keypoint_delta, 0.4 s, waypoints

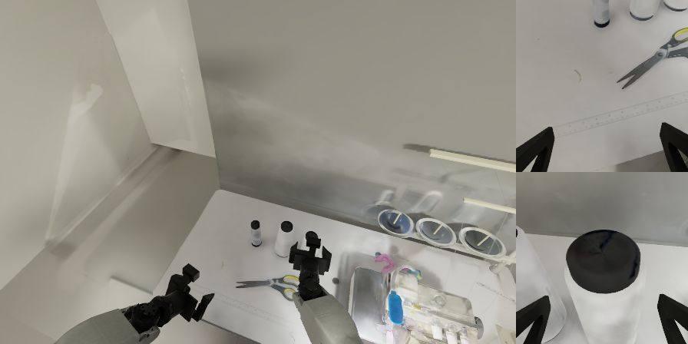R 167 841 457, 19 37 91, 98 1 -21, 89. L -197 803 301, 42 67 61, 82 1 -57, 88. Base. Camera 975, -2 71 71, 100 2 0

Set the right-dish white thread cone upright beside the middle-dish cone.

R481462434498501501506499497 L500500500503500498496500503 B500500500
